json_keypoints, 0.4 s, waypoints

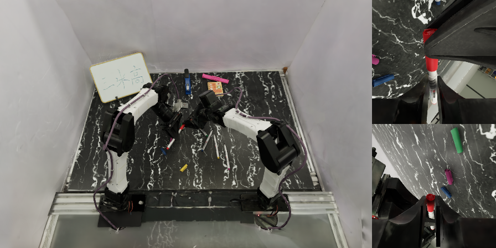R 335 25 114, 36 59 -72, -38 -61 -69, 13. L 267 69 105, -37 -60 -71, -37 -60 71, 9. Camera -170 0 954, 51 3 -86, 0 -100 -3
{"right": {"points": [291.8, -45.7, 200.2, 341.2, 35.2, 124.8, 328.7, 15.1, 102.2]}, "left": {"points": [312.0, 141.2, 190.1, 261.8, 60.5, 115.5, 272.4, 77.8, 95.2]}}

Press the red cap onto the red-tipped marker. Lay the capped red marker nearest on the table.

{"right": {"points": [257.9, -30.1, 198.5, 290.2, 52.5, 117.0, 283.0, 39.6, 103.6]}, "left": {"points": [329.6, 135.5, 191.7, 289.5, 52.3, 114.4, 298.5, 63.4, 100.4]}}
